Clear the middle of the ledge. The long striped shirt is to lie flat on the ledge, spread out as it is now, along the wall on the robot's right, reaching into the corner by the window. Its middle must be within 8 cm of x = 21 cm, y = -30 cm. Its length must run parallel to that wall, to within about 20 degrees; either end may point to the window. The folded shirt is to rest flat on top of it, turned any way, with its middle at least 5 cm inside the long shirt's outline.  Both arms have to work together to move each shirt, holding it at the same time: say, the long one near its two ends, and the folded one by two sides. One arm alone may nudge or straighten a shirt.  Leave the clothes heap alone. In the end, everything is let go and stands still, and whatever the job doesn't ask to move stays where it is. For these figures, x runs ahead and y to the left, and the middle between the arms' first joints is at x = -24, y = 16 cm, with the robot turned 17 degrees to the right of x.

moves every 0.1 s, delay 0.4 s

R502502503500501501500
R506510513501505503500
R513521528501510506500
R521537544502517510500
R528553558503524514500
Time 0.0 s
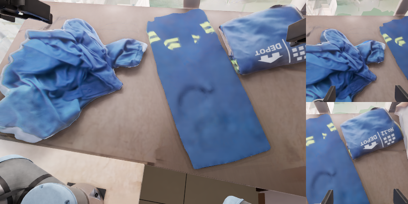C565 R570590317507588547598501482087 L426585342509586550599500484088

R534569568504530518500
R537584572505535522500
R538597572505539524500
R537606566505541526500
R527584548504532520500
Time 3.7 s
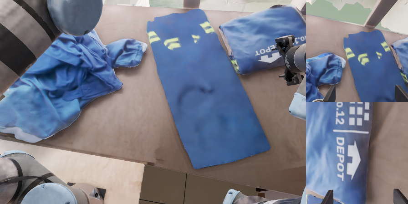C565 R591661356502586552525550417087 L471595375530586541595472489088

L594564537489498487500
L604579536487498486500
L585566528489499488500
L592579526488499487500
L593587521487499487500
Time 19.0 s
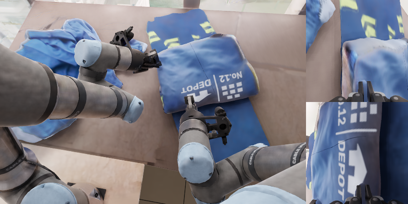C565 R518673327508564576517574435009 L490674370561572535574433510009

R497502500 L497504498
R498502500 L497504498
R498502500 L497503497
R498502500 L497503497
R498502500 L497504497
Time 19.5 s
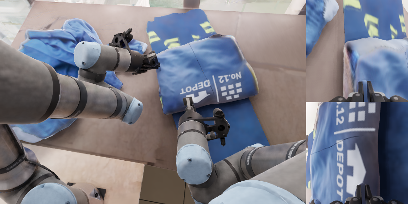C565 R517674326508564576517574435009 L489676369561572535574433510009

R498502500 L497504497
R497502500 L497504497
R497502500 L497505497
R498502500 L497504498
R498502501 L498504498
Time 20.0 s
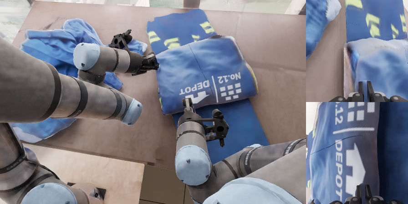C565 R517675326508564576517574435009 L489676369561571535573433510009

L498503498
L499502498
L499502498
L499502498
L499502498
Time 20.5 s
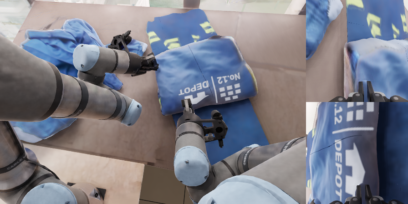C565 R516676325508564576517574435009 L488677369561571535573433510009

L499502498
L499502498
L499501498
L499501498
L499501498
L499501498
L499501498
R500499500500500500514 L498501498499500500514
R501498499500500500513 L497500498499500500513
R502495494500500500519 L492497497499500500520
R503492490500500500519 L487494497499500500520
R505490485500500500513 L483490497500500500512
R505491485500500500506 L483489498500500500506
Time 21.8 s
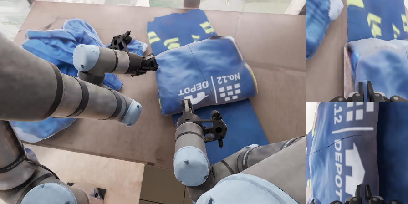C565 R516676325508564576517574435009 L488677369561571535573433510009

R505487487500501500517 L485486498500500500516
R504484489500501499515 L488483499500500500515
R504481491500501499515 L490479499500500500515
R503482493500500499515 L492481499501500500515
R503480495500500500520 L494479499501500500519
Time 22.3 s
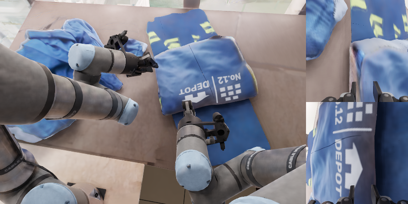C565 R517674323508564576517574435028 L485676368561572534573433510029

R502479497500500500516 L495478500501500500517
R502478498500500500517 L496476500500499500517
R502480499500501500517 L497478500500499500516
R502485500 L498483500
R501490501 L498489501
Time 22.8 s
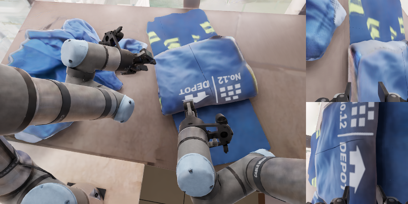C565 R517668320508564576517574435043 L482671368561572534574433510044

R501494501 L498493501
R501497501 L499496501
R501498501 L499497501
L499498501
L499498501
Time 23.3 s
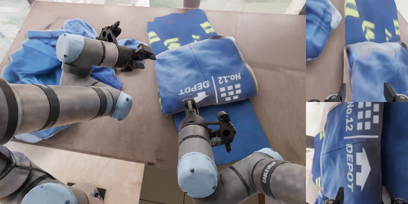C565 R517663319508564576517574435060 L482666367561572534574433510060

hold
hold
hold
hold
hold
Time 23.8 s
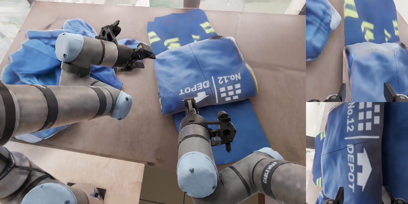C565 R518663319508564576517574435060 L482665368560572534574433510060

L501501501500501501500
L503501506501503502500
L505502514503505504500
L509502523505508506500
L512504533506511508500
L516504543508514510500
L519504552509517512500
L521505560510520514500
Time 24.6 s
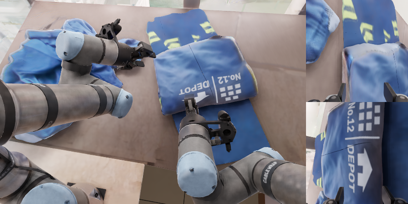C565 R518663320509564576517574435060 L482664369560572534575434508060

L523505566511523516500
L524505570512526517500
L524505573513528518500
L524505575513531519500
L523505576513532519500
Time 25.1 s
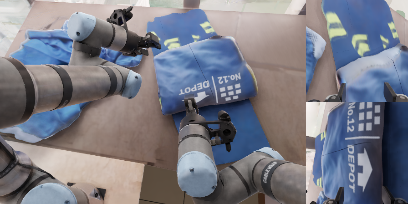C565 R518663320508564576517574435060 L487665382557576532581442491060

L522505575513534519500
L520504573512535519500
L518504570511536518500
L516504566511536517500
L513504562510536516500
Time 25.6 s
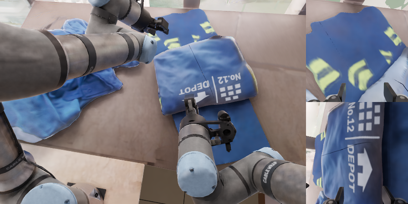C565 R518663320508564576517574435060 L494666404551582526583461460060

L511504557509535515500
L509503551508534514500
L507503545507533513500
L505503539506531511500
L503503534505528510500
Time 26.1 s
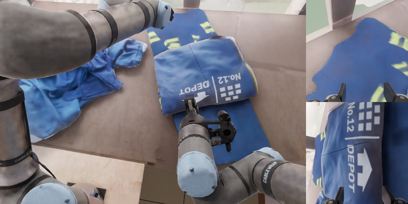C565 R518663320508564576517574435060 L500667425543588519568483428060

L502503528504525508500
L501503523503521507500
L500503518502517505500
L500503512501512504500
L499502508501508502500
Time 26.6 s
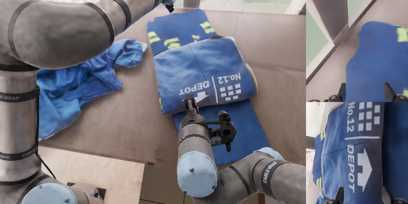C565 R518663320508564576517574435060 L502667439537592512542496409060

L499502504500504502500
L500502502
L500502501
L500503500
L500503500
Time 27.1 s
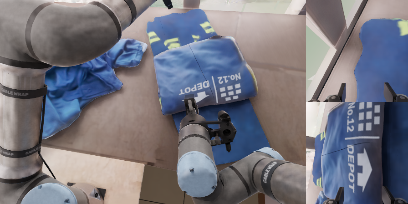C565 R518663320509564576517574435060 L502667444534594509526500403060

L501502500
hold
hold
hold
hold
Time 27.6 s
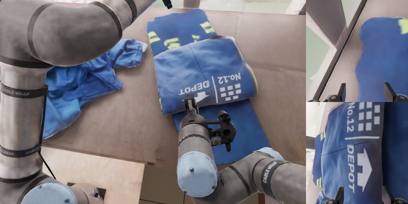C565 R518663320509564576517574435060 L502668444533594508525500403060

hold
R500501499
R500503498498500499500
R501506496496500498500
R502511494493501497500
R503513491490502495500
R504516488487503494500
R506518484485503492500
R508519480483504491500
R510519476482504490500
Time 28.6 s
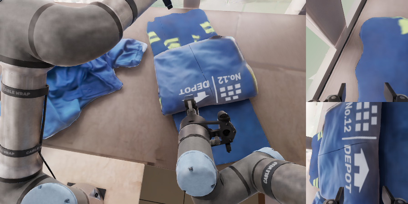C565 R518664319510567574518572433060 L502668444533594508525500403060

R512518472480505488500
R515516467480505487500
R518513463479505486500
R520509460479504485500
R523504457479504484500
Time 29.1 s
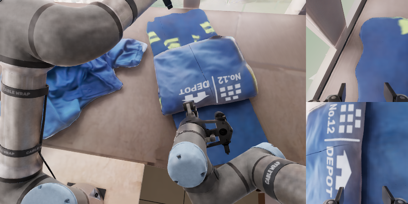C565 R520670314518576562521559422060 L502668444533594508525500403060

R524500456480504483500
R526495455480504483500
R527491455481503483500
R527488456483503483500
R526485458484502484500
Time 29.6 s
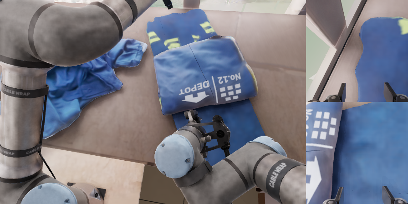C565 R526674303533584543524537410060 L502668444533594508525500403060

R525483461486502485500
R523483465488501487500
R520484471490501489500
R516486476492501491500
R512489483494501493500
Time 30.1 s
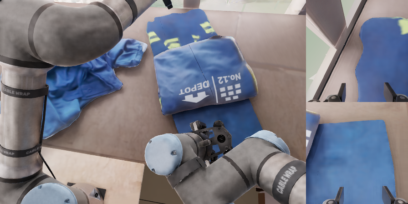C565 R534672289549584525525514404060 L502668444533594508525500403060

R507492489496500496500
R504495494498500497500
R502497498
R501498499
hold
